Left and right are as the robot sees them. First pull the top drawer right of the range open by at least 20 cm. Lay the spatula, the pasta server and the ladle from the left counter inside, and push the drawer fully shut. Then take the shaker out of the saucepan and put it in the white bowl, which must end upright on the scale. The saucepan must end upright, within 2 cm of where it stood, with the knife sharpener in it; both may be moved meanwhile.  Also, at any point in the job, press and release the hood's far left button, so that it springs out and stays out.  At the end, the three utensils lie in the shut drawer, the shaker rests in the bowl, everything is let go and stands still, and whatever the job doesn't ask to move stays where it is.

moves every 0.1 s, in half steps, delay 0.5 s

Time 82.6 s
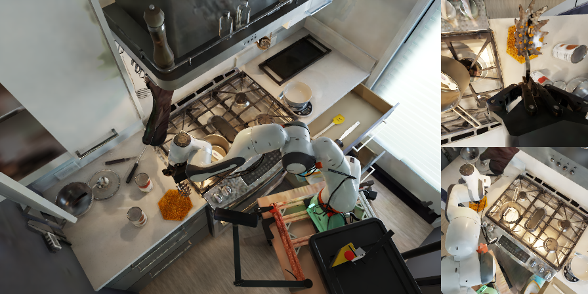C562 R443832393476597499418479446010e574741380

R540492487496498493490
R533494492499498494490
R523500495
R511506495
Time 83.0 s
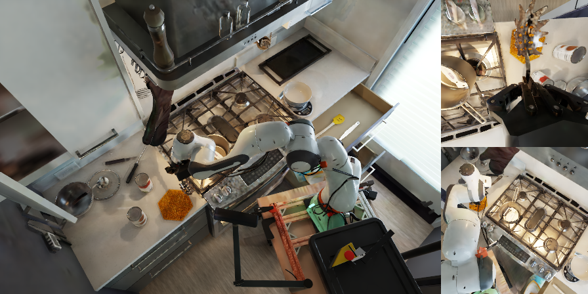C562 R446831393477597499418480446010e577737380

R501508498
R496508501
R492504502
R490502502
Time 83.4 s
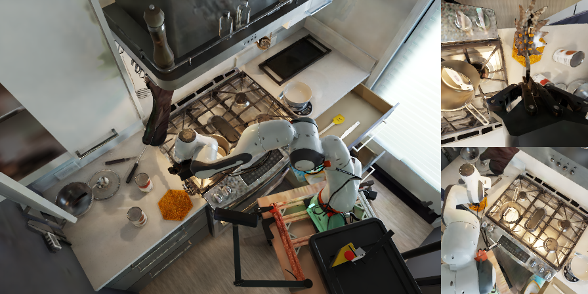C562 R451829391479598497418481445010e579735380

R490502502
R490502502
R490502502
R490502502
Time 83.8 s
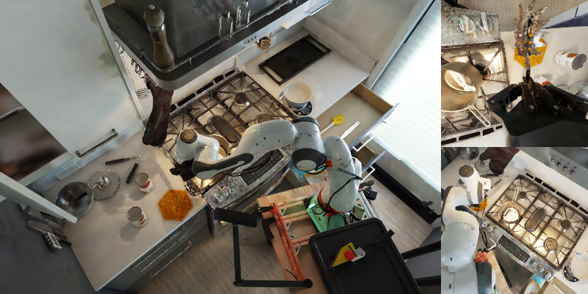C562 R452830391480598497418482445010e580734380

R490502502
R490502502
R513502522500506502490
R537502543500510500490
R559500560500516500490
R564500553500514500490
R578494552502516500490
R587490547502516500490
R596490552504518499490
R586490542504516499490
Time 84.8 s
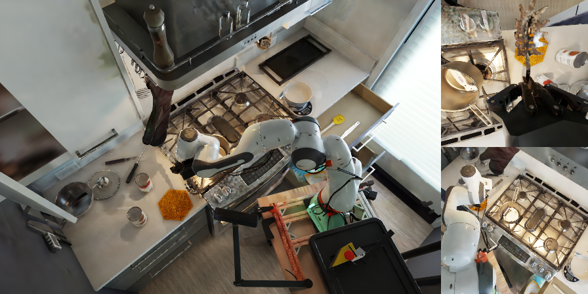C562 R453831395480598497417482448010e581733381

R590490545502516500490
R592492544502518500490
R598492551502520500490
R586492544502516500490
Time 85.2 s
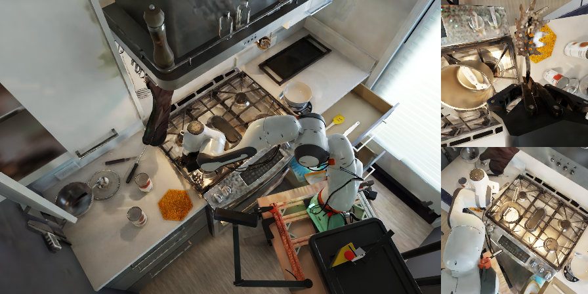C562 R461831404481598498413482454010e585730382

R588492543502518500490
R590492543502518501490
R598494549502520501490
R587494539502518501490
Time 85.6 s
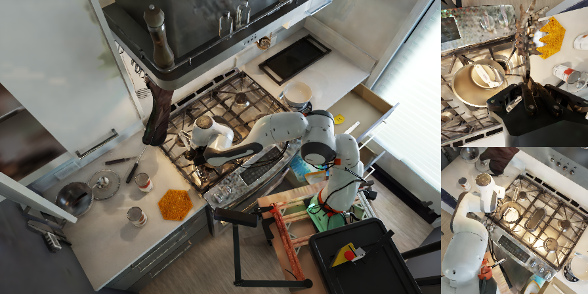C562 R471831412482598500410483460010e591726382

R590492541502518500490
R590492541502520500490
R595492546502522500490
R583494538502520500490
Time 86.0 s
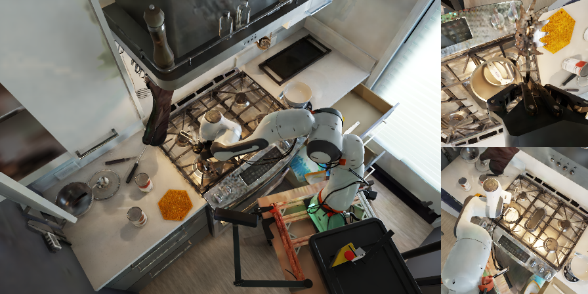C562 R480831421482598502407484467010e596723382

R587494539502520501490
R587494539502522501490
R594496544502524501490
R584494534502522500490
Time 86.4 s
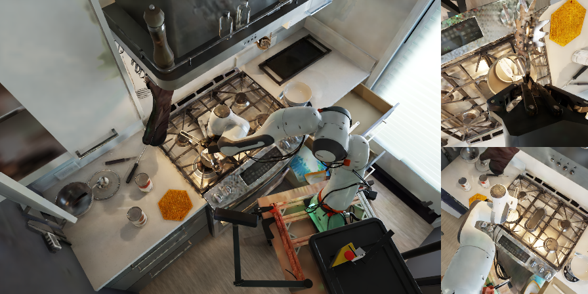C562 R490831429484599504405485474010e601720381

R586494535500522500490
R586494535500524500490
R594496542502526501490
R579496531502522501490
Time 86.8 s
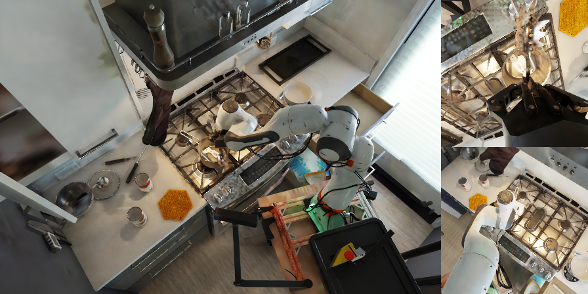C562 R500831437485599506403486482010e605718381

R581496530502522501490
R583496530502524500490
R591496538502528500490
R598496543502530500490
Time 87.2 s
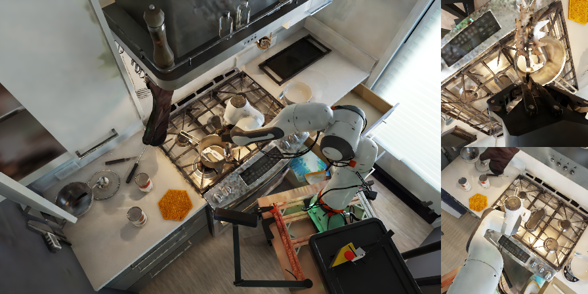C562 R510831445486599508401487491010e609717380

R601498546502530500490
R601498544502530500490
R600498542502532500490
R600498542504532499490
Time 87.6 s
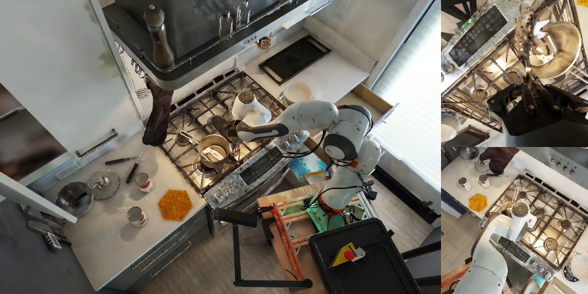C562 R520832451488599509401488501010e613715380

R600498540504532499490
R602500540504532499490
R601500538504532499490
R601502538504534499490
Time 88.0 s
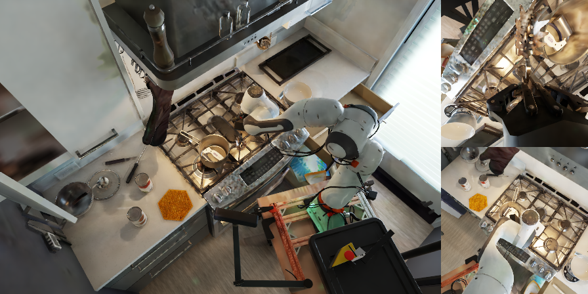C562 R532832460490599510402489515010e616715380

R603502536503532497490
R603502536503532497490
R602502534504530499490
R602504532504530499490
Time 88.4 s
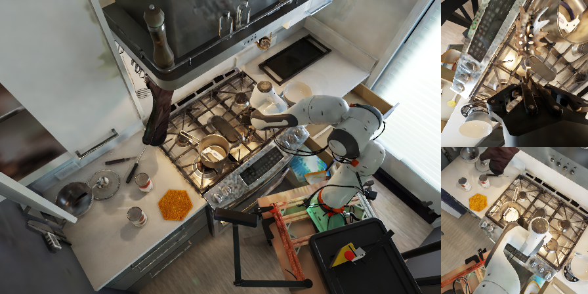C562 R545833469492599511405489530010e619714381

R603506527504528499490
R602506525504526499490
R602508523504526499490
R602508522504524499490
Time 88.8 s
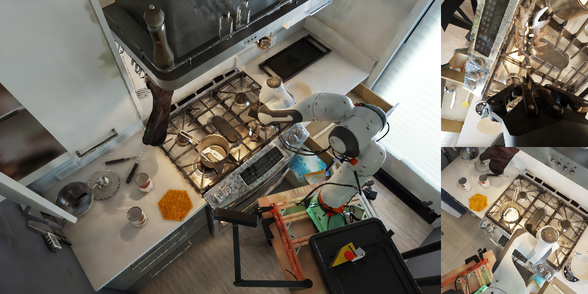C562 R558834477495599512410490543010e621714382

R602508522504524501490
R601510520504522501490
R601512518504520501490
R600514516504520501490
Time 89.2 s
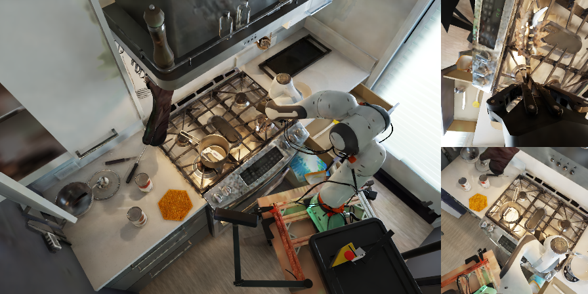C562 R572836483497599513417490554010e623714383

R600516514504518501490
R600518514504516501490
R600522514502514501490
R599524512503512503490
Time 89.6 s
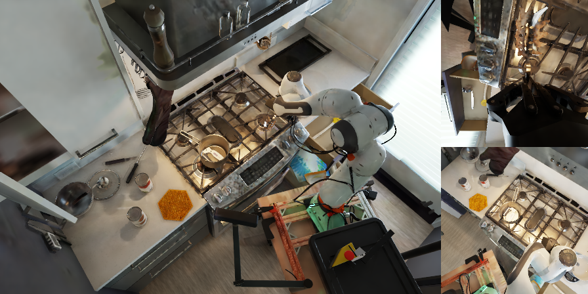C562 R586837489498599514423489563010e625714384

R597526512503510503490
R595528513503510503490
R595530511503510503490
R595530511503508503490
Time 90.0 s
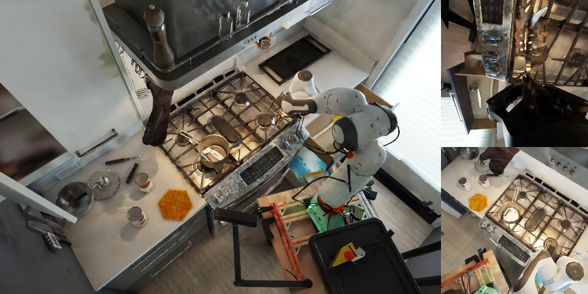C562 R600839493499599516429488570010e627714385

R594530509505508503490
R596530508505508503490
R596530506505506503490
R596532504503506503490
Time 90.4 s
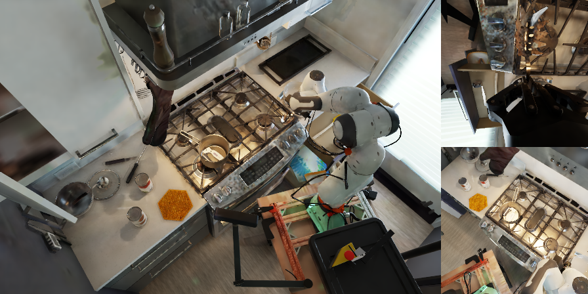C562 R615842496499599517433487573010e629714387

R596532504503506503490
R596530506505506503490
R597528510505506503490
R598528514505504503490
